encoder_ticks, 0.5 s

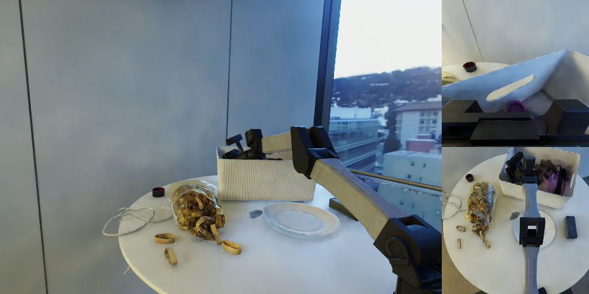R joints -23 160 146 -19 -35 -27, 665 -190 56, 85 27 -45, 34 -93 10, 50. Camera -42 478 336, 74 -66 -16, -66 -75 3
1790,3869,3707,1832,1650,1741,50

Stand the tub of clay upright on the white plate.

1784,3835,3679,1827,1644,1737,28
